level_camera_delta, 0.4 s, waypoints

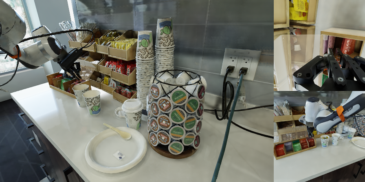R -381 335 940, 28 88 39, -51 48 -72, 15. Camera 453, -2 42 91, 100 4 0

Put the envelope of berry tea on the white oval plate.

R513521512505501496499
